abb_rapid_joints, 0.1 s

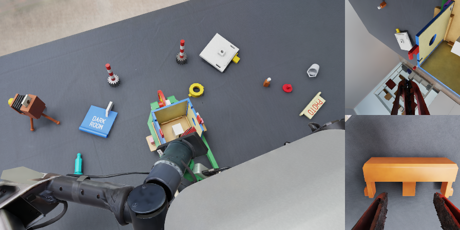R joints 1 106 -28 -42 -82 -59, 184 -326 50, 1 1 -100, 64 77 1, 45. L joints -21 157 -30 -106 -85 -122, 338 -44 236, 56 -64 -53, 21 72 -66, 0. Camera 169 79 783, 37 -16 -91, -40 -92 0
T_ROB_R: MoveAbsJ [1.3,105.7,-27.6,-41.7,-82.3,-58.9], vmax, fine, tool0;
T_ROB_R: g_MoveTo 45.0;
T_ROB_L: MoveAbsJ [-20.7,156.7,-30.4,-105.5,-85.1,-122.4], vmax, fine, tool0;
T_ROB_L: g_MoveTo 0.0;

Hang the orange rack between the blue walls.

T_ROB_R: MoveAbsJ [-2.3,107.6,-31.1,-44.5,-80.9,-59.6], vmax, fine, tool0;
T_ROB_R: g_MoveTo 36.2;
